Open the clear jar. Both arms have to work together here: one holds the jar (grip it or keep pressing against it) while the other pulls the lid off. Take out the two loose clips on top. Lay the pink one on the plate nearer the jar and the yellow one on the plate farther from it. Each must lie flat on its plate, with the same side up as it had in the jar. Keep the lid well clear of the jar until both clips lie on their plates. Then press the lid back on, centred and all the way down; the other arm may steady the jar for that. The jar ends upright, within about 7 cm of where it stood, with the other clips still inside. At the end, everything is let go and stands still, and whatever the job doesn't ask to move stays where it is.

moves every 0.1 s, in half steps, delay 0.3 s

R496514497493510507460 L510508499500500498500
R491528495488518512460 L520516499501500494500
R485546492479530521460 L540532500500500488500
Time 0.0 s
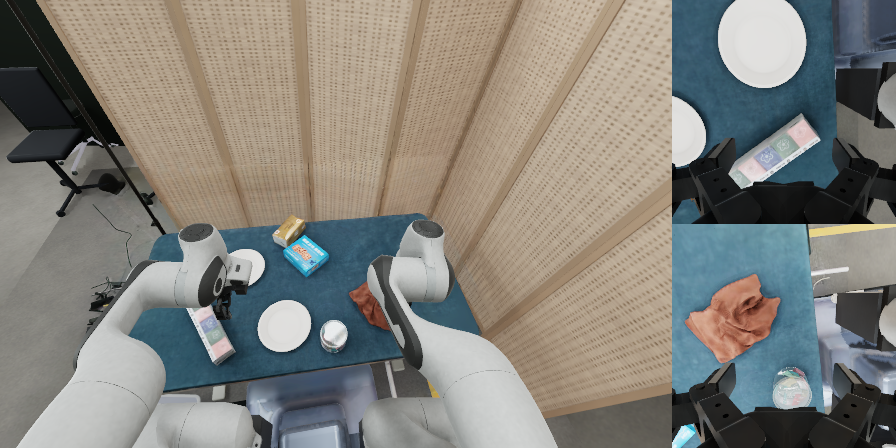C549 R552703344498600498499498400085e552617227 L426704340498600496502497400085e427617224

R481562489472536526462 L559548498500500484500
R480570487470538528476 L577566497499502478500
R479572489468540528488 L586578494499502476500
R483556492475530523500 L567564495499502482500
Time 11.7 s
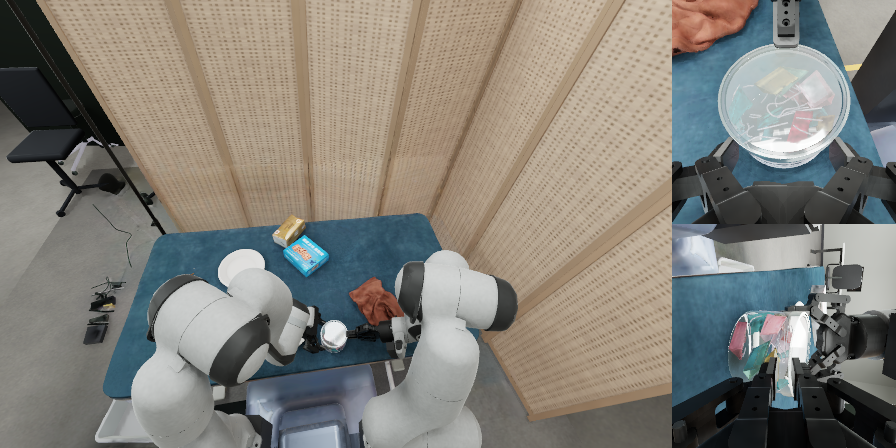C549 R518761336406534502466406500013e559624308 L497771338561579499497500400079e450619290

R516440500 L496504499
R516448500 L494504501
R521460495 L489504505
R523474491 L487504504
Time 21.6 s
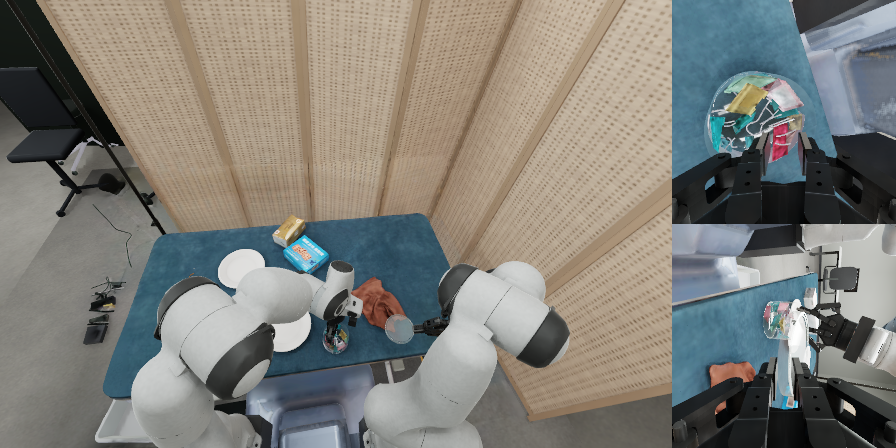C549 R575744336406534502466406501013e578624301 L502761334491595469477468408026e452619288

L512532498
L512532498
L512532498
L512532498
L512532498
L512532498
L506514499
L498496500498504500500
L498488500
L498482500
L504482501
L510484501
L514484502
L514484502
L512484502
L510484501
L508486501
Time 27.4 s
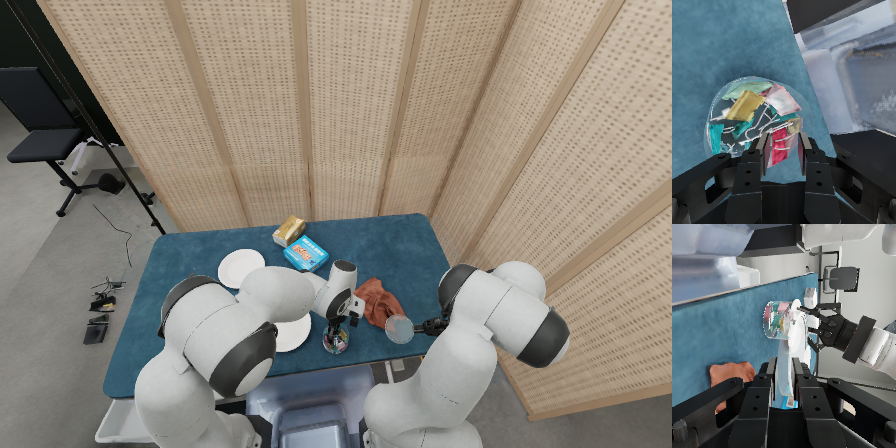C549 R575744336406534502466406501013e578624301 L504761334490594468474466409026e453619289

L505518507
L503520505
L502522500
L500520498
L500518498
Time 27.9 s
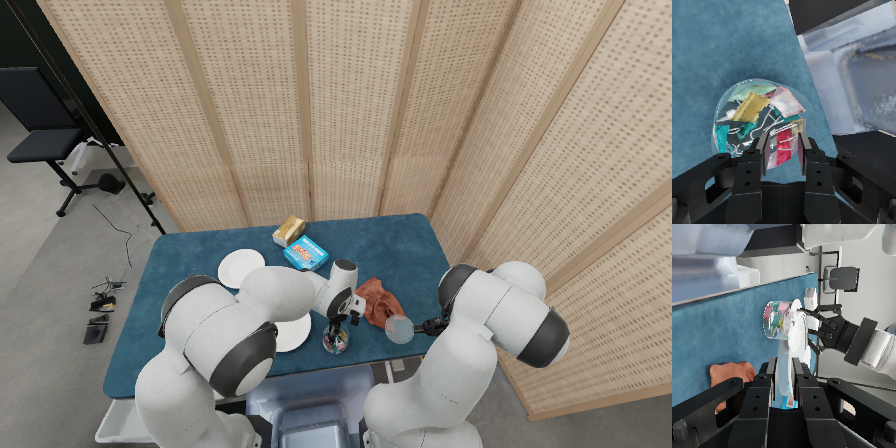C549 R575744336406534502466406501013e578624301 L505761334490594468474467409026e453619289

L500516498
L502516498
L502516500
L504520501
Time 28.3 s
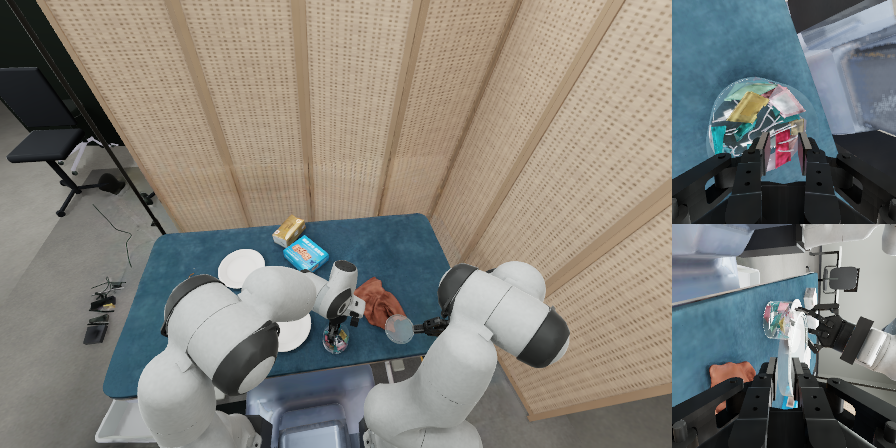C549 R575744336406534502466406501013e578624301 L504762334490594468474466409026e454620289

L504520501
L504522501
L504518501
L504514501
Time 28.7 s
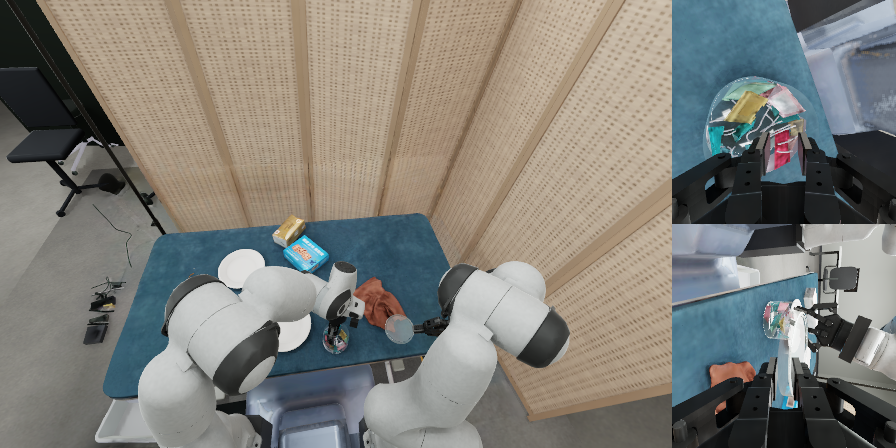C549 R575744336406534502466406501013e578624301 L504763333490594468474466409026e454620290

L504512501
L504510503
L504510503
L504510501
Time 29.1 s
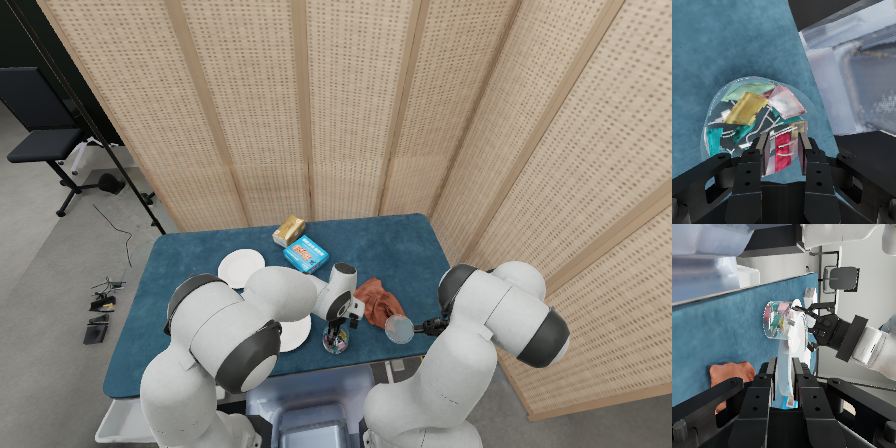C549 R575744336406534502466406501013e578624301 L504764333489594468474466409026e455620290

L504506501
L504504499
hold
L504498499
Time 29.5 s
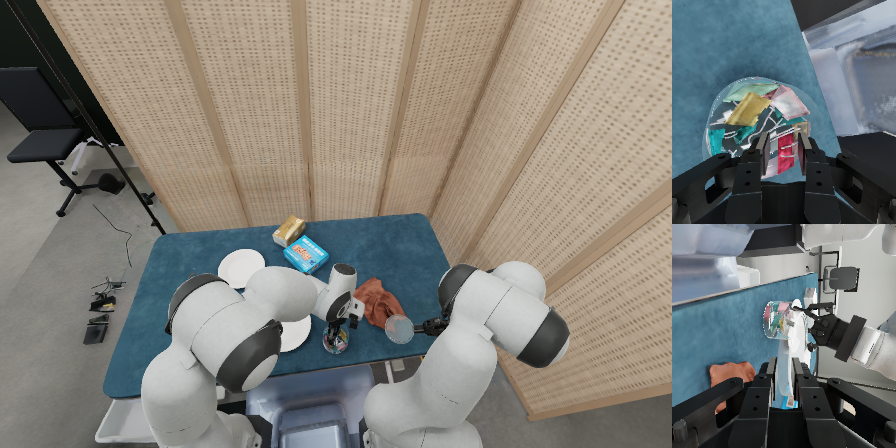C549 R575744336406534502466406501013e578624301 L504765334490594469474467409026e455621291

L504498499
L504498499
L504498499
hold
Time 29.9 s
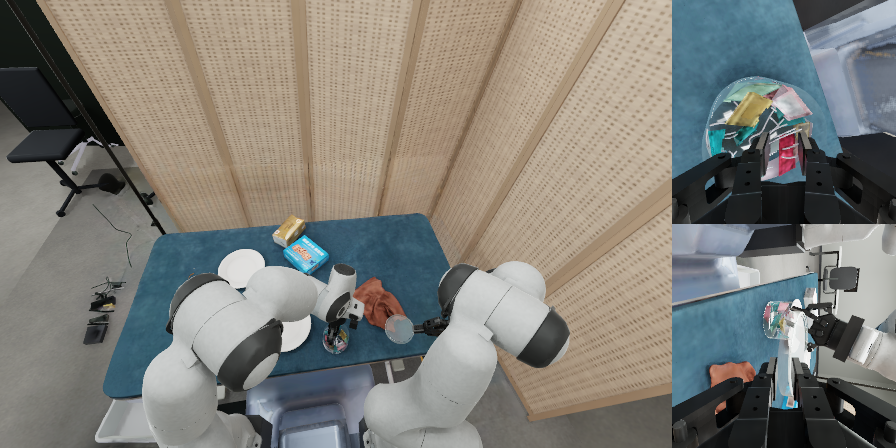C549 R575744336406534502466406501013e578624301 L504766334490594468475467409026e455621291

hold
hold
hold
L500498502500500500474
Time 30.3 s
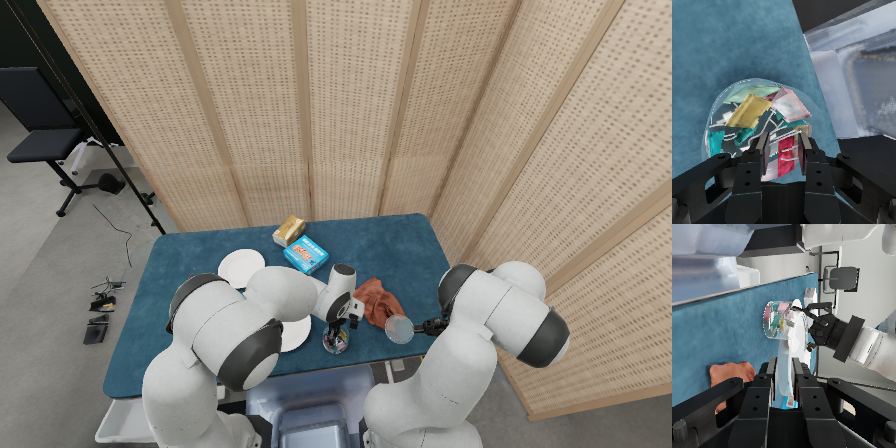C549 R575744336406534502466406501013e578624301 L504766333491594468476467409026e455621291

L500498502500500500474
L500498502500500500475
L500500500500500500484
L500500500500500500484
L500500500500500500484
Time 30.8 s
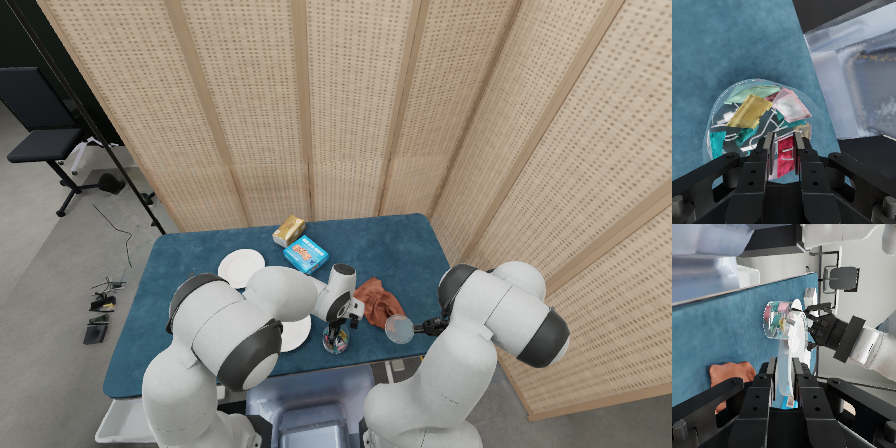C549 R575744336406534502466406501013e578624301 L504765334491594468476467409016e455621291

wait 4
L500490500
L500480500
L503454505
L509428507
L482418516502506500490
L453418522504512499490
L445440518504512501490
L416462520506518501490
